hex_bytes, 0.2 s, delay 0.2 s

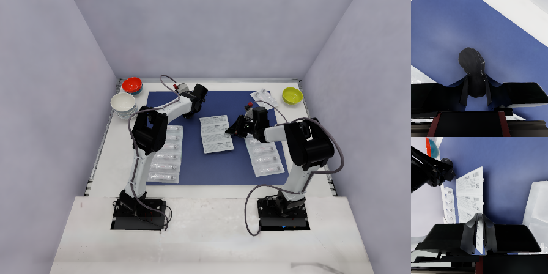R 116 817 486, -67 55 50, 67 74 8, 12. L -108 816 611, -39 71 59, 83 -1 56, 36. Camera 851, 0 88 48, 100 0 0

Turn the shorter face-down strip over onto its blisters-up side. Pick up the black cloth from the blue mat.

8476B96716CB813760FE79037467346F381A910B8A
